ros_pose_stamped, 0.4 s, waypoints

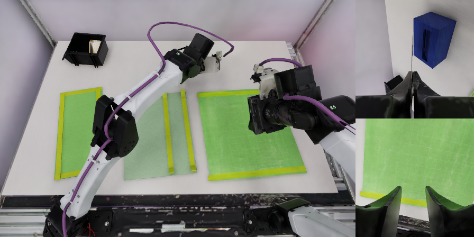R 260 -232 170, 50 14 -86, 27 -96 0, 35. L 545 -3 114, 74 0 -67, -67 -9 -74, 0. Camera 3 8 709, 45 -1 -89, -1 -100 1
right_pose: {position: {x: 0.2602, y: -0.2318, z: 0.1696}, orientation: {x: -0.954, y: -0.133, z: -0.266, w: 0.035}}
right_gripper: {position: 0.0353}
left_pose: {position: {x: 0.5450, y: -0.0028, z: 0.1143}, orientation: {x: -0.675, y: 0.617, z: -0.299, w: 0.272}}
left_gripper: {position: 0.0005}

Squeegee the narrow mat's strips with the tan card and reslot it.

right_pose: {position: {x: 0.2593, y: -0.2316, z: 0.1690}, orientation: {x: -0.954, y: -0.130, z: -0.267, w: 0.036}}
right_gripper: {position: 0.0363}
left_pose: {position: {x: 0.5316, y: -0.0029, z: 0.1062}, orientation: {x: -0.676, y: 0.621, z: -0.291, w: 0.271}}
left_gripper: {position: 0.0000}
